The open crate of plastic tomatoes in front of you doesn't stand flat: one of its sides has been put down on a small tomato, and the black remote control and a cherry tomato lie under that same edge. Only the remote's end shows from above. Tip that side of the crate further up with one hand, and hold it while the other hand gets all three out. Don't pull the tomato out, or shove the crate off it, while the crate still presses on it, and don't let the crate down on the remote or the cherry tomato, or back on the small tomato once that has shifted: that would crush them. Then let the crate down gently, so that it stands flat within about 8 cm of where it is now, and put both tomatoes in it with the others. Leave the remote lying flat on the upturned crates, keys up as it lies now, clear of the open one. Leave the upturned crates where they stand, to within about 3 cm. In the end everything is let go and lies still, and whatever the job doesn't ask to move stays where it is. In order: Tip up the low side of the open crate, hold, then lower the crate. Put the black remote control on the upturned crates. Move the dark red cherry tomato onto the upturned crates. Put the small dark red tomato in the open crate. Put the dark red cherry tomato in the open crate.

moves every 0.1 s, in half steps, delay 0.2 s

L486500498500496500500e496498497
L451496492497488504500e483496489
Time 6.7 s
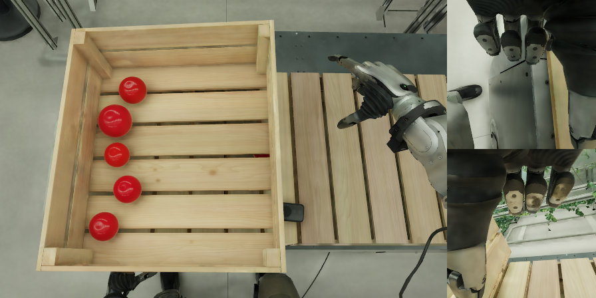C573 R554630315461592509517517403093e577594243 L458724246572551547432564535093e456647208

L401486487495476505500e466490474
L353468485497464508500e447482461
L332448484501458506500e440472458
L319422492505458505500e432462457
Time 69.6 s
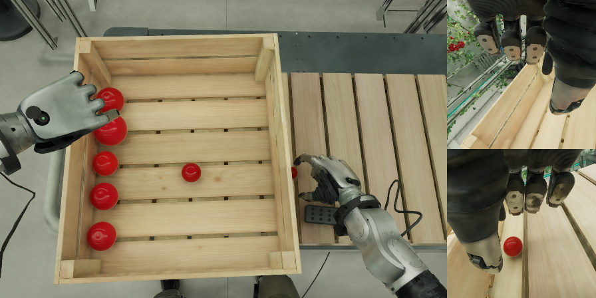C573 R543663286457590497505499400053e577613223 L457618297500597524584487553041e423594235

hold
hold
R496520516
R492534527
R494538525
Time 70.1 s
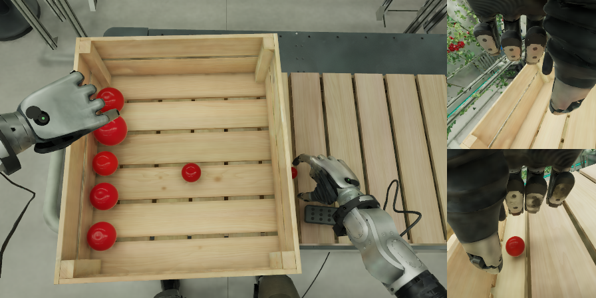C573 R543663286457590497505499400053e576613223 L457618297500597524584487553041e423594235

R498540512496500497495
R499536508498500498495
R499532508
R499528506
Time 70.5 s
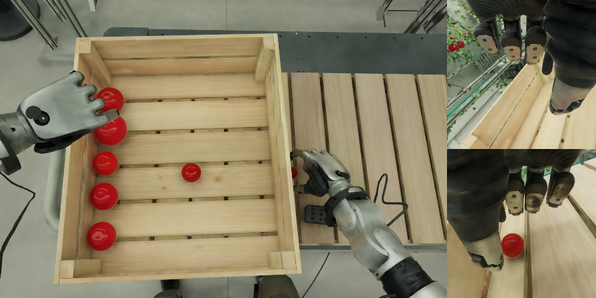C573 R541668290457590497505499400049e574617227 L457618297500597524584487553041e423594235

R499520504
R500516502
R500516502
R497518504
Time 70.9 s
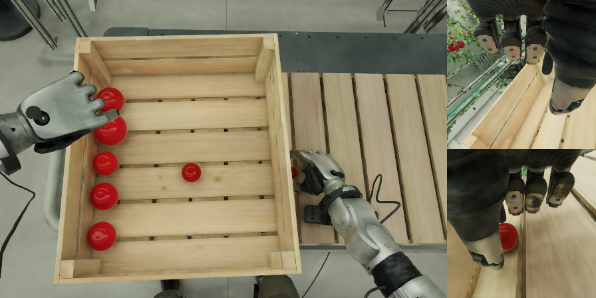C573 R541673291458591497504499400048e572620229 L457618297500597524584487553041e423594235

R497518504
R498514502
R498508500
R498504498
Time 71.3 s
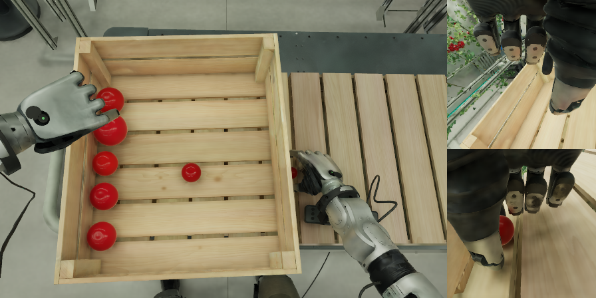C573 R541675292458591497504499400048e571621230 L457618297500597524584487553041e423594235

R498504498
R498504498
R498504498
R498504498
R498504498
R498504498
R498504498
R498504498
R498504498
R498504498
R498504498
R500504498498500500493
R500502498498500500493
R500502498498500500472
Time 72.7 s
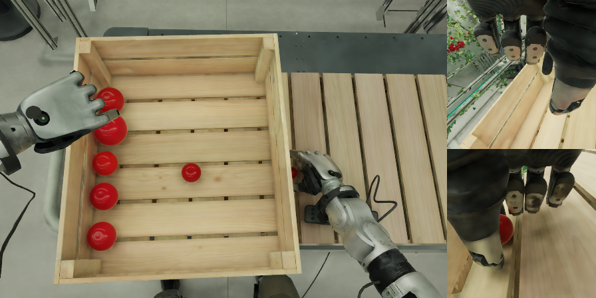C573 R541675292458591498505500400046e570621230 L457618297500597524584487553041e423594235

R500502498498500500476
R500502498498500500492
R500502498498500502495
R500502498500500502495
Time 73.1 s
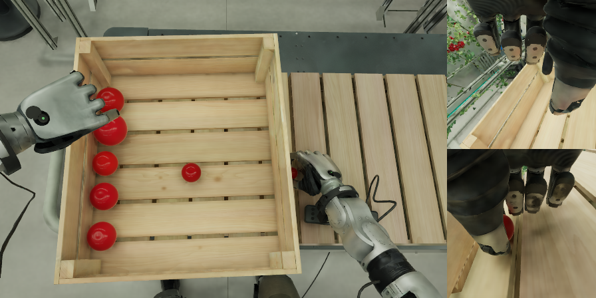C573 R541676292458591497505499400023e570621230 L457618297500597524584487553042e423594235

R500502498500500500495
R510476500500500500505
R520450499
R518450503
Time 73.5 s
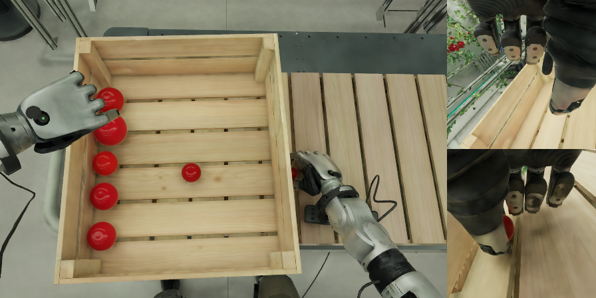C573 R541675292458591497505499400023e571620230 L457618297500597524584487553042e423594235

R502466510503502505500
R497484508
R501490506
R501488508
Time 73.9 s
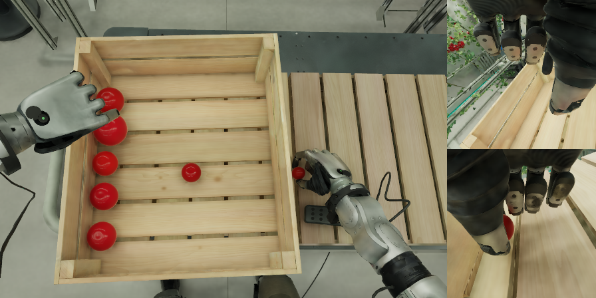C573 R543671291458591495505497400023e573617229 L457618297500597524584487553042e423594235

R503492509
R501494506
R499494504
R500496502
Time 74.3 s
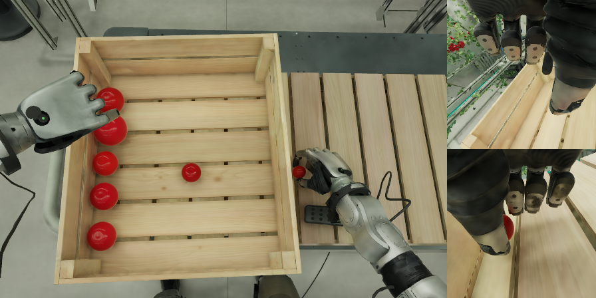C573 R543670292458591496505497400023e573617229 L457618297500597524584487553042e423594235

hold
hold
hold
R502466502501494496500
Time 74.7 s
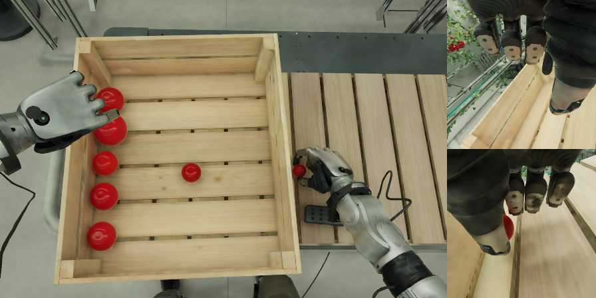C573 R543669292457590497504498400023e574616229 L457618297500597524584487553042e423594235

R503432505500490490500
R505394507498486486500
R501378506498484486500
R495368509498482486500
R484368514498480486500
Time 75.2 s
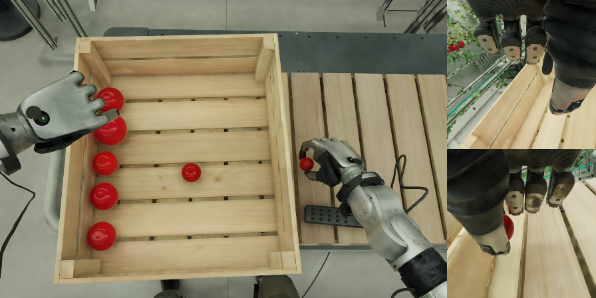C573 R545657293464593494512498401023e577609230 L457618297500597524584487553042e423594235

R461400518498482486500
R442430521500484488500
R434456520498488486500
R464484509494494487500
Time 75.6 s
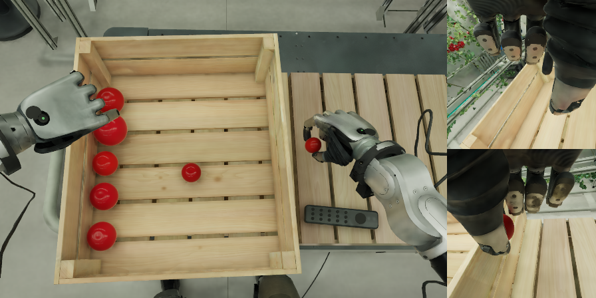C573 R540636296474596490524496403023e579597235 L457618297500597524584487553042e423594235

R462500510496496487500
R451508515496496489500
R430502521498492488500
R457508516498496488500
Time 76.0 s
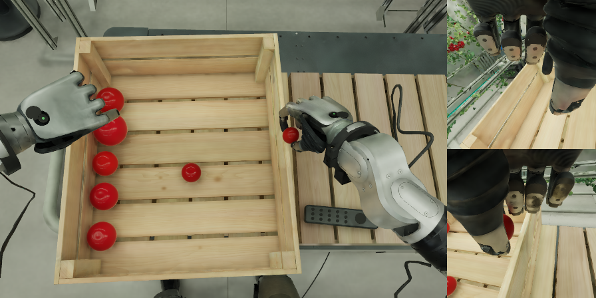C573 R529631298480597486531493405023e576597244 L457618297500597524584487553042e423594235

R461520516498498486500
R451526519500494486500
R432526524500490484500
R461522518500496486500
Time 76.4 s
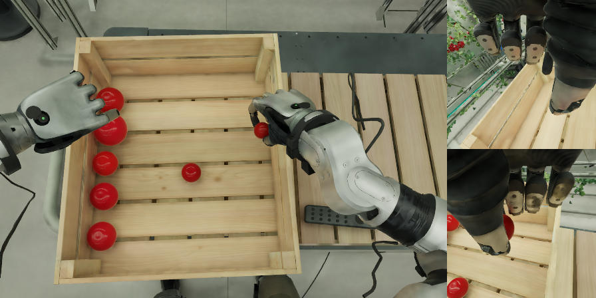C573 R518633300486598484537490408023e569600253 L457618297500597524584487553042e423594235

R475538516500496486500
R477556515502494486500
R463566516504488486500
R475544514506490489500
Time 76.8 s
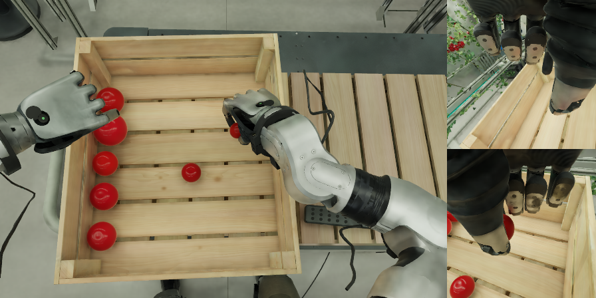C573 R510639301494598481541485410023e561603260 L457618297500597524584487553042e423594235

R486546514506492489500
R486556512506490489500
R480572509504488488500
R491552509504492490500
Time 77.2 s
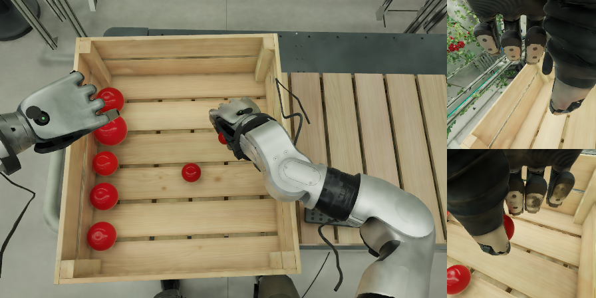C573 R506649302501598481545482412023e556607261 L457618297500597524584487553042e423594235

R498550510505496493500
R495548509505496495500
R493550509505496495500
R495534509505498497500
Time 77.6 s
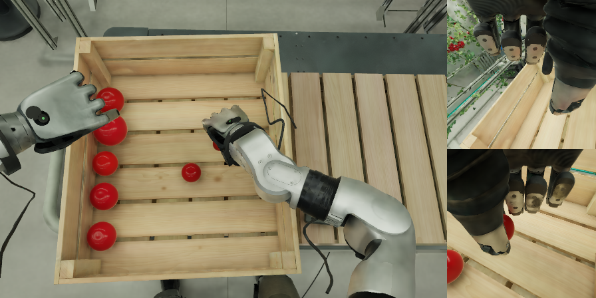C573 R504660302505598481548481414023e552611262 L457618297500597524584487553042e423594235

R499528508
R497524508
R495524505
R495520505
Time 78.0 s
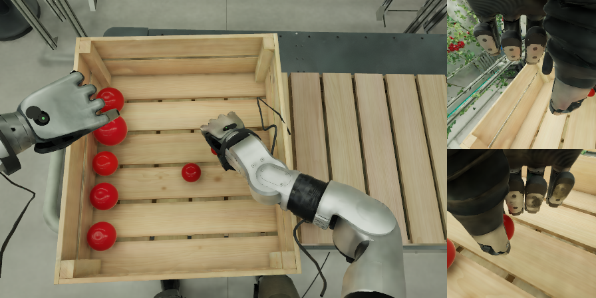C573 R503667302506598481548481415023e549614261 L457618297500597524584487553042e423594235

R495516505
R495514505
R497514506
R497510504
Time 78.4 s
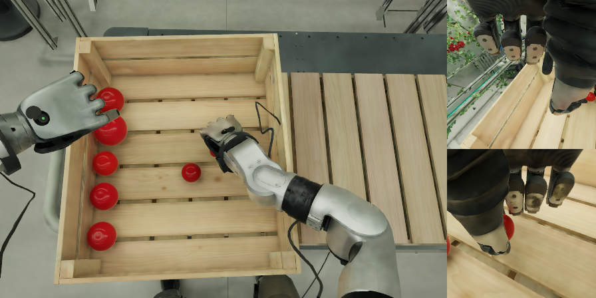C573 R502671302506598481548481414023e548616261 L457618297500597524584487553042e423594235

R497508504
R495506503
R495504503503496496520
R497500504503496496520
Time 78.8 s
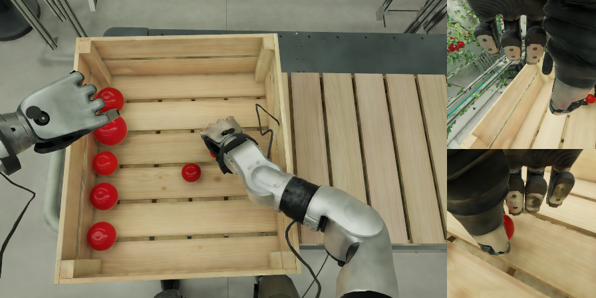C573 R502673302506598481548481414023e547617260 L457618297500597524584487553042e423594235

R497500504503498496512
R497500504503498496508
R497500504503498496508
R495500503503498496508
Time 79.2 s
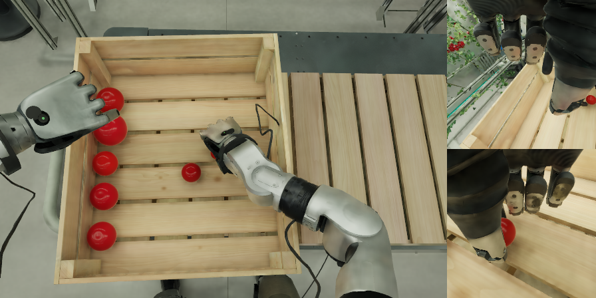C573 R502673302506598481548481415030e547617260 L457618297500597524584487553042e423594235

R495500503503498496508
R495500503503498496508
R495500503504498499508
R495500503504498499508
R495500503504498499508
R498500502503498496507
R498500502500498498506
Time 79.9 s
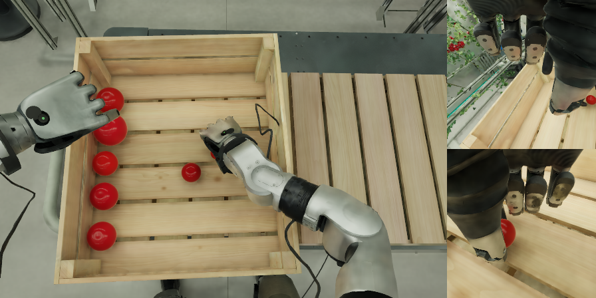C573 R502673303506598482549481415032e546617260 L457618297500597524584487553042e423594235

R498502502500498498506
R498502502502498498506
R496500501502498498506
R496500499502498498506
R498500502502500498506
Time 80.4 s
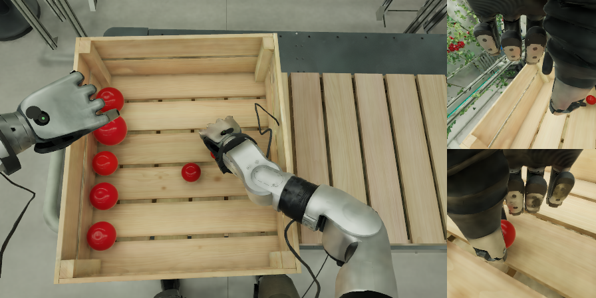C573 R502673303506598482549481415032e547616260 L457618297500597524584487553042e423594235

R500466502502500498518
R502432500500500498518
R514394502502498500523
R523374508502498502516
R539370508502498502520
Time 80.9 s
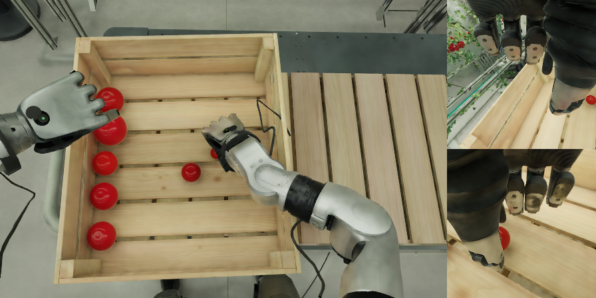C573 R504667303508598482548480415052e550613261 L457618297500597524584487553042e423594235

R544372505501498504514
R548376503501498504518
R544374505501496504513
R534394505501496504513
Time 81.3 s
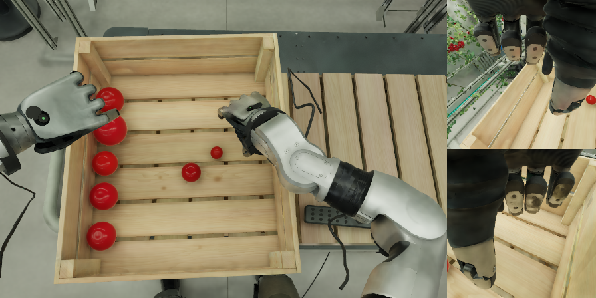C573 R514646304509598482547480414076e560602261 L457618297500597524584487553042e423594235

R525414506501496504508
R510448504501498504505
R501470504
R499484506
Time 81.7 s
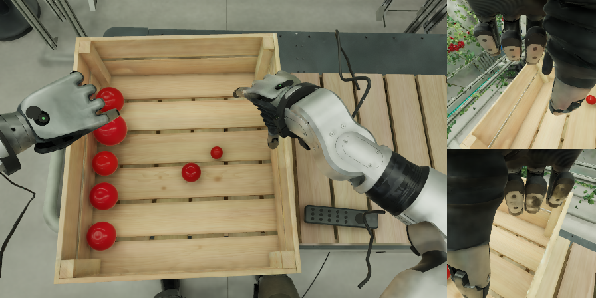C573 R521631304509598482549480415089e566594258 L457618297500597524584487553042e423594235

R499486508
R499486508
R499486508
R499490506
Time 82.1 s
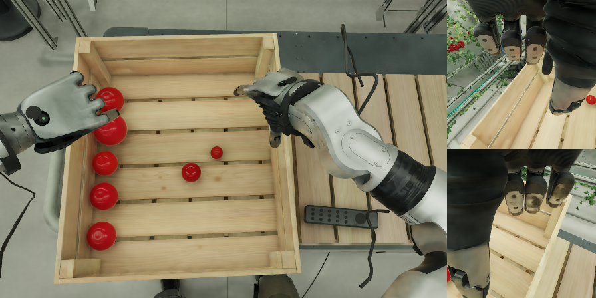C573 R521630304508598481549480415090e566593258 L457618297500597524584487553042e423594235

R502494502
hold
hold
hold
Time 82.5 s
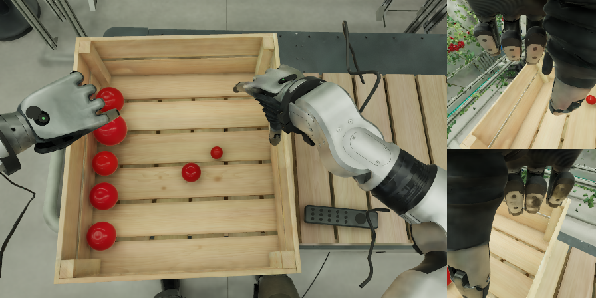C573 R521628305507598482549481415090e566592258 L457618297500597524584487553042e423594235

hold
hold
hold
hold
